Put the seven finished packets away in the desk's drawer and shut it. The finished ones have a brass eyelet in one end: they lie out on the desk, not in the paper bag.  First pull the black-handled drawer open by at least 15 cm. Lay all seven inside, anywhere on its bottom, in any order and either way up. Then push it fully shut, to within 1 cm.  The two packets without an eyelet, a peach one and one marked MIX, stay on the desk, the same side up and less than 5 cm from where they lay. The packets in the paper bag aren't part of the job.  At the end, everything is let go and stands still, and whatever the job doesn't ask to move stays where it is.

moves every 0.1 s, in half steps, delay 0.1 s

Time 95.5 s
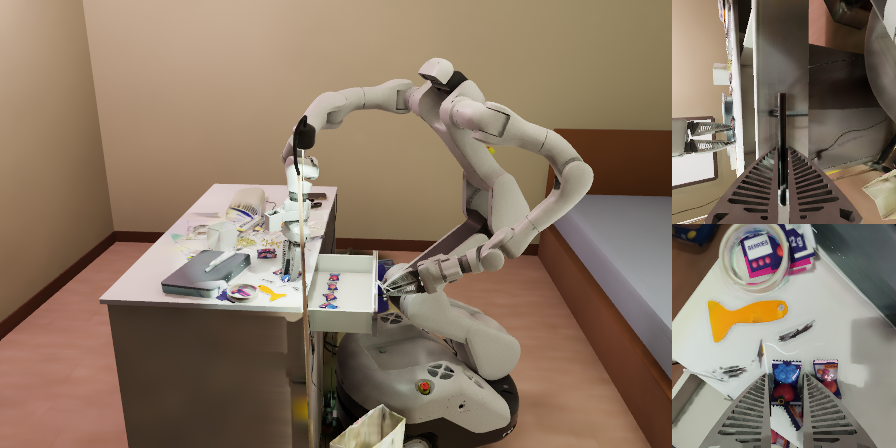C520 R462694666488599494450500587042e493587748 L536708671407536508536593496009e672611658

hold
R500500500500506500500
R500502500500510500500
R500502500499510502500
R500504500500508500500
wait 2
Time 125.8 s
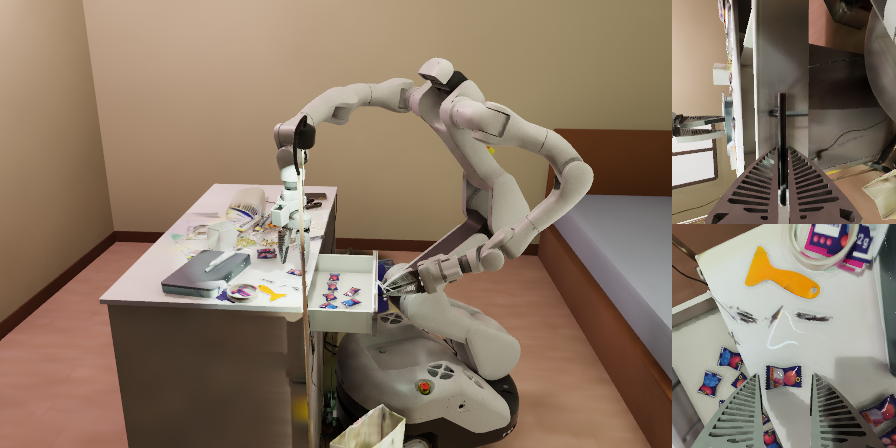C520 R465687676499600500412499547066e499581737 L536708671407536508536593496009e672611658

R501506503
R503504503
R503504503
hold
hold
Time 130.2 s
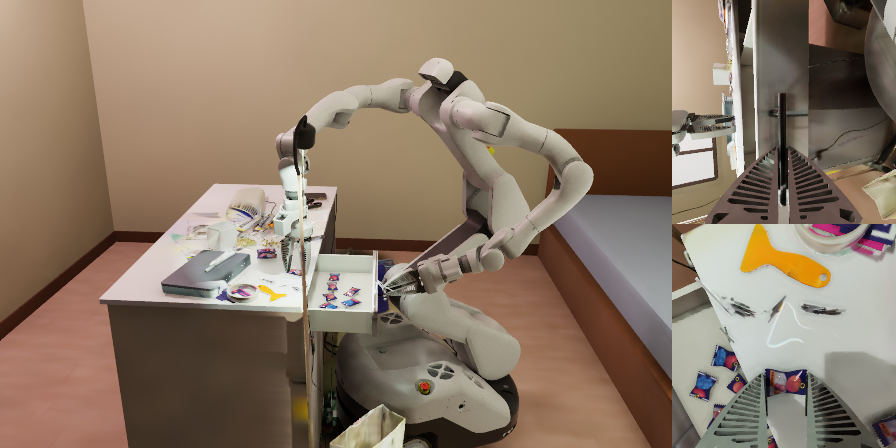C520 R467694677500600500411500546053e499584738 L536708671407536508536593496009e672611658

R502500501500500500508
hold
hold
hold
hold
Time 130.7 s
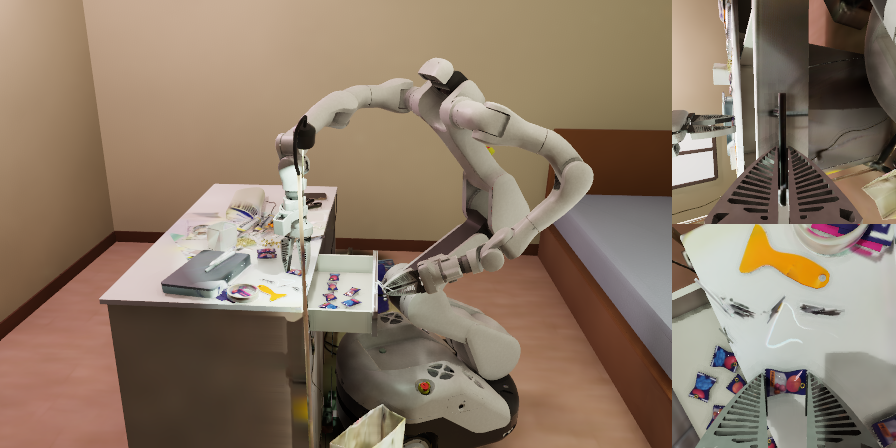C520 R467694677500600500411500546053e498584738 L536708671407536508536593496009e672611658

R500498500
R500496500
R501492498
R500488500
R500490500
R499492496
R499492496
R498492495
R498494495
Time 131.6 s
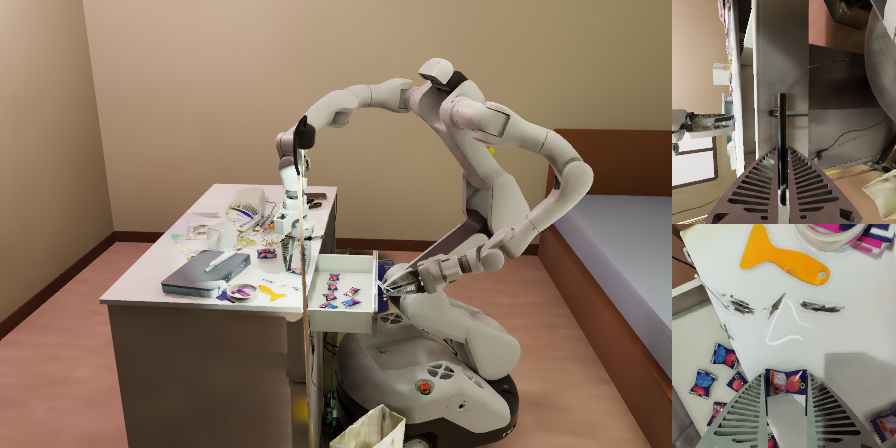C520 R467694677500600501411499546053e498583738 L536708671407536508536593496009e672611658

R498494493
R499496496
R499496497
hold
hold
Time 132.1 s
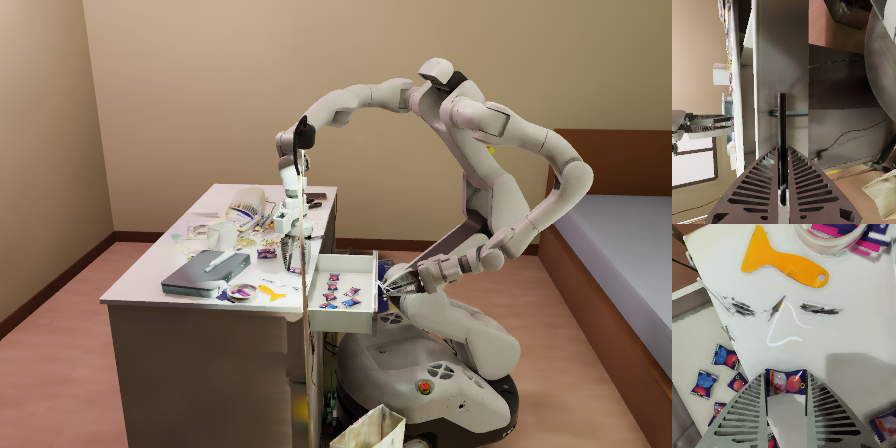C520 R467693677500600501411500546053e498582738 L536708671407536508536593496009e672611658

R501484498
R501468498
R497452501
R497442503
R497462503
R495486502
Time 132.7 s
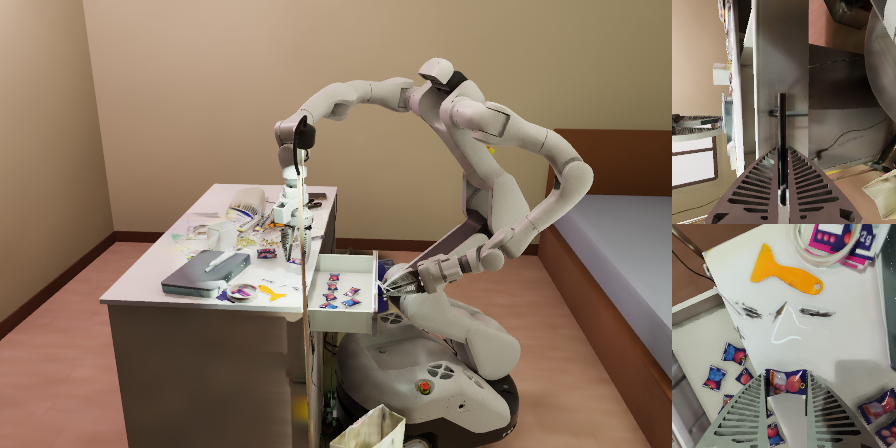C520 R467684676500600500411500546053e497577739 L536708671407536508536593496009e672611658

hold
hold
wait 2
R526502516
R552502532
R555498543497500501500
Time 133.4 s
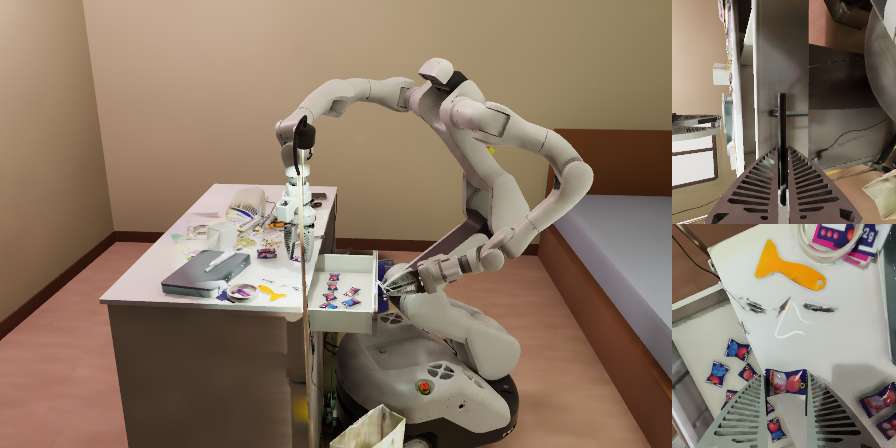C520 R471684678501600501411500546053e495574743 L536708671407536508536593496009e672611658

R526496529
R527498531
R544500537499502504500
R556500544
R532498529
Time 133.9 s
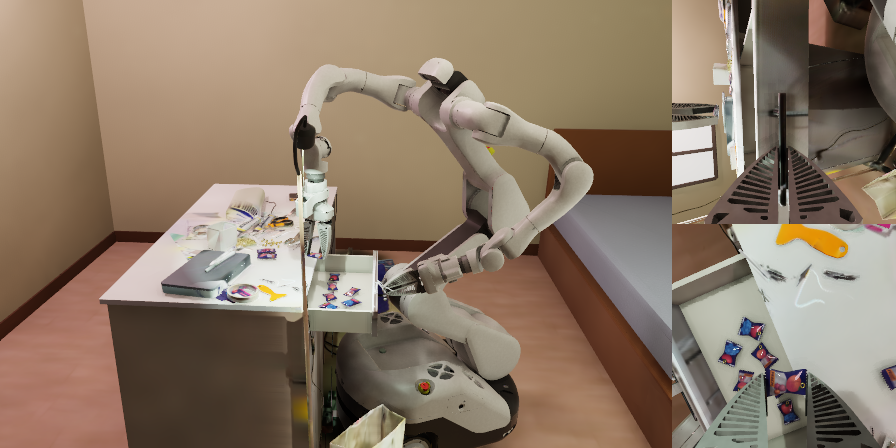C520 R484684686500600499411500545053e488564757 L536708671407536508536593496009e672611658

R532500529
R546502538497502501500
R558502545e489490553
R534500529e491500535
R540500525497502501500
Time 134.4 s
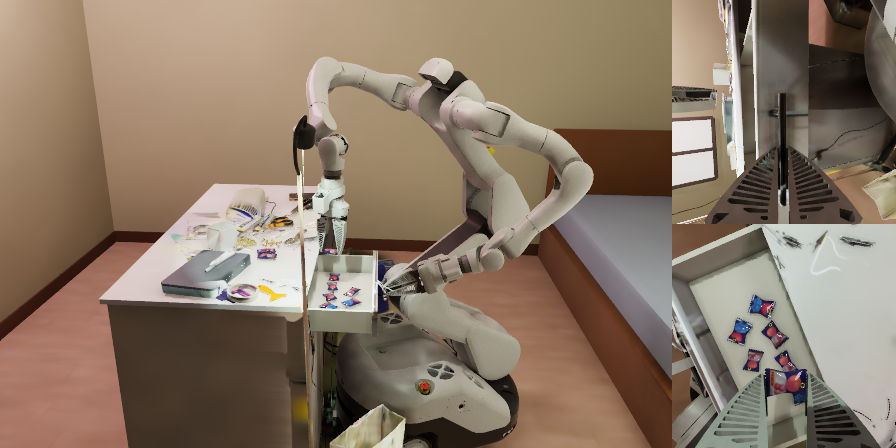C520 R495684694498600498411499546053e486559766 L536708671407536508536593496009e672611658

R554504532
R564504540
R534504529
R529522525499502502500
R534542529
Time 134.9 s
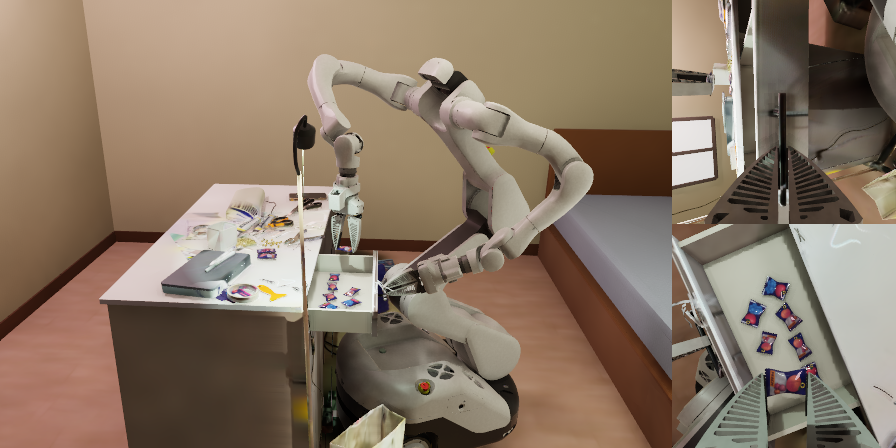C520 R507684700498600496411500546053e485559771 L536708671407536508536593496009e672611658

R537542528498502499500
R523552519e497518497
R512568513e498528487
R516578510500500500500
R514580507
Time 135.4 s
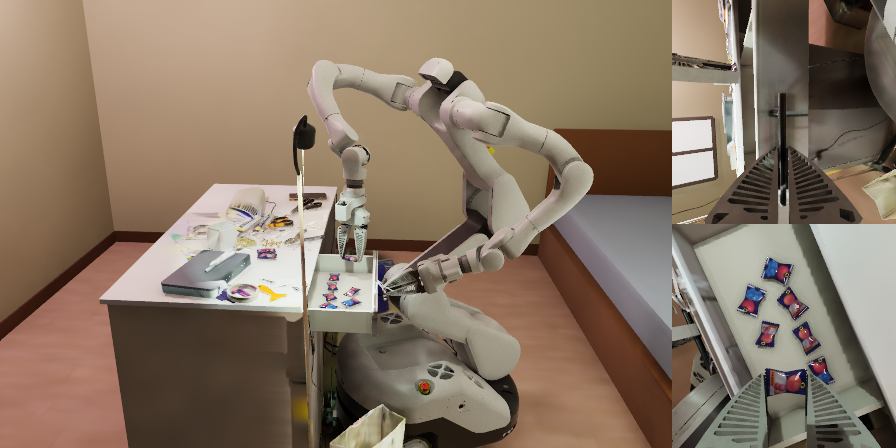C520 R511697704497600495411499546053e485564771 L536708671407536508536593496009e672611658

R512582507
R511578506
R511562506
R509546505
R505528504500500500514
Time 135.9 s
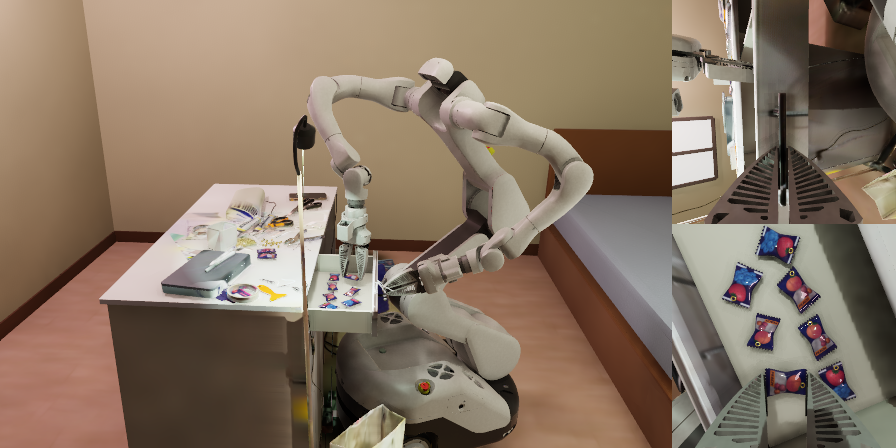C520 R512713704497600495411500546053e485575769 L536708671407536508536593496009e672611658

R504518506500500500512
R504504506500500500508
R504494506
R502456505
R499418504
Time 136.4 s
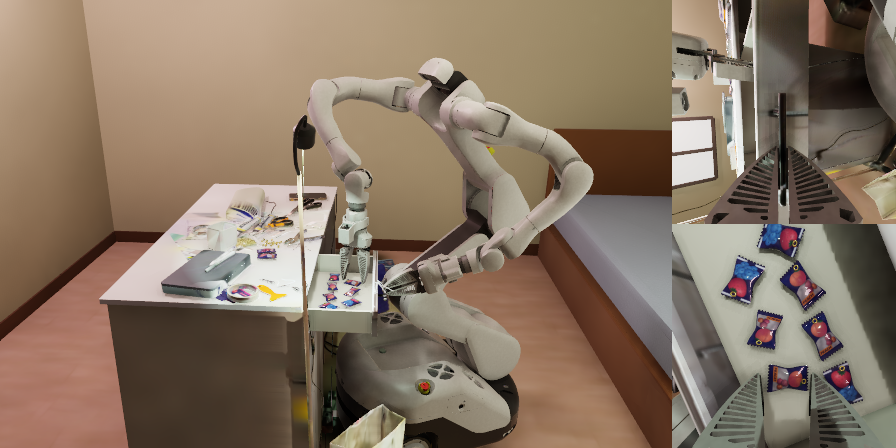C520 R514714705497600494411500546062e485575769 L536708671407536508536593496009e672611658

R494398500
R491398501
R490398503
R490398503
R491396501
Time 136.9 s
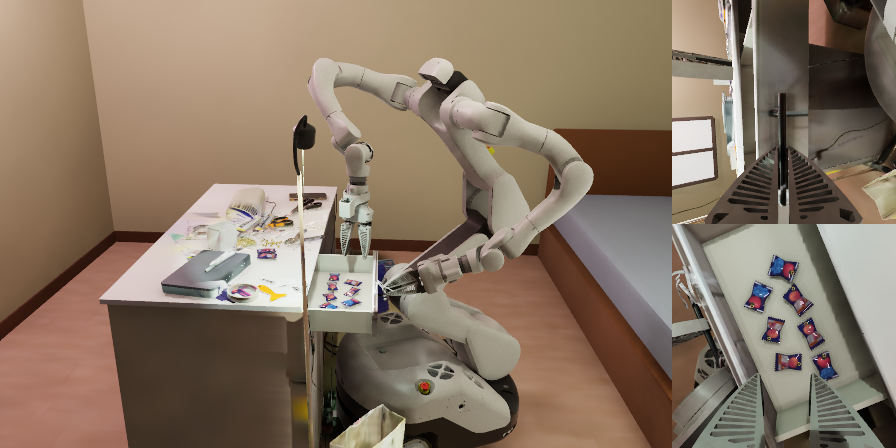C520 R514690705498600495411500546062e485560773 L536708671407536508536593496009e672611658

R491396501
R491438501
R491478501e508474501
R497498503e503488497
R499500504
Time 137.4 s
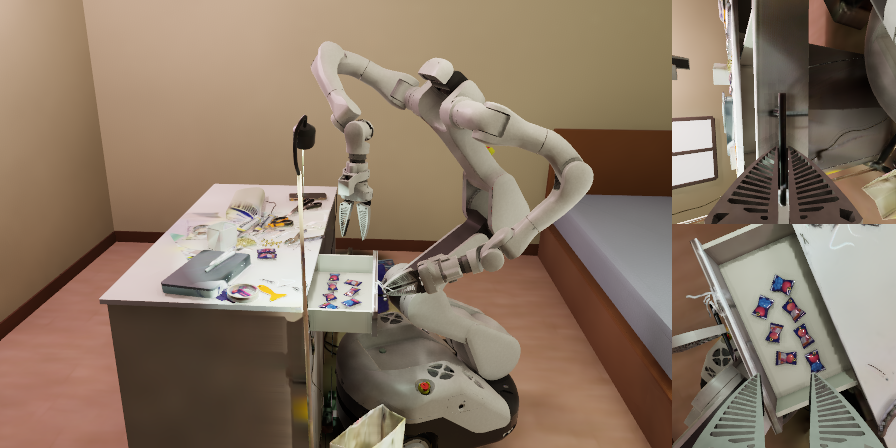C520 R513675704497600494411500546062e487548776 L536708671407536508536593496009e672611658

R501502504
R501502504
R501502504
hold
hold
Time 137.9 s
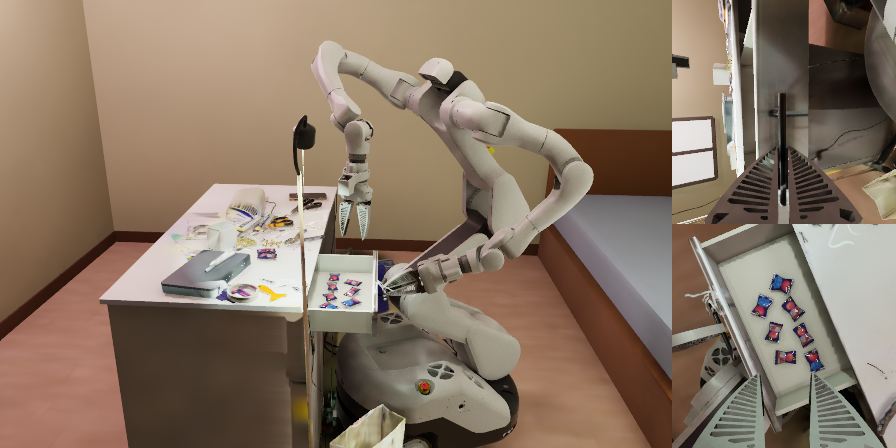C520 R513675705497600494411500546062e488547776 L536708671407536508536593496009e671611658

hold
L482500502
L463500503
L438500505
L427500508
L445500506
L443498505
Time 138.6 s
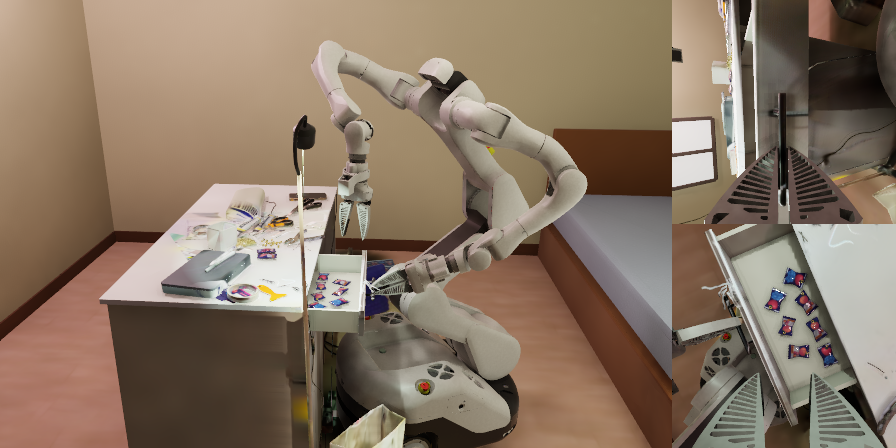C520 R513675705497600494411500546062e488547776 L525708672407536508536593496009e667618658

L431500507
L431500507
L430498506
L425500507
L430498506
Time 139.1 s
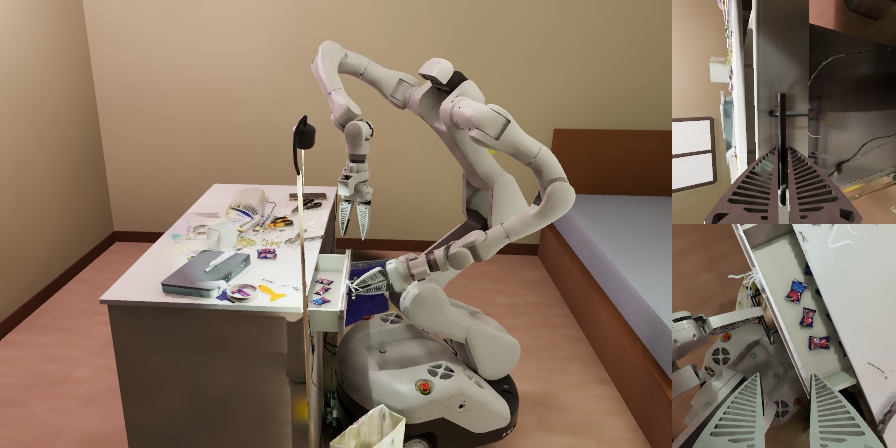C520 R513675705497600494411500546062e488547776 L510708673407536508536593497009e660627659

L430498506
L425500507
L430498506
L441498504
L449500505
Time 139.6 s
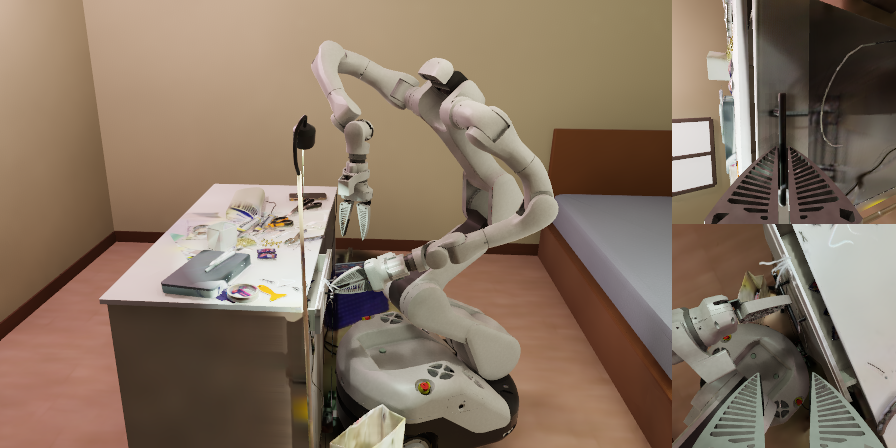C520 R513675705497600494411500546063e488547776 L494708674407536508536593497009e650636659

L461500503
L471498502
L480500501
L485500501
L491500501500500500514
